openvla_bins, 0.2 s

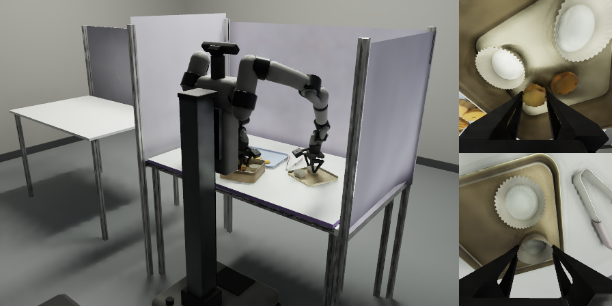R 410 74 2098, -4 90 44, -25 -44 86, 59. L 64 67 2133, -1 94 34, -74 23 -64, 41. Base. Camera 819, 0 -94 -34

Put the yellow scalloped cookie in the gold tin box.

129 128 128 128 128 128 163 128 129 128 128 129 128 110 128 128 128
